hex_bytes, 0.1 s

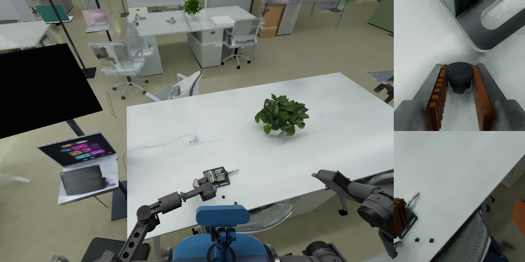R 556 754 373, -1 81 59, 78 38 -50, 68. L 54 1121 485, 9 97 24, 94 0 -35, 16. Camera 1137, 0 75 67, 100 0 0

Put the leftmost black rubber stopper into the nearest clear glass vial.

80080080080080080000080C8077CB7FA7FE817CCC
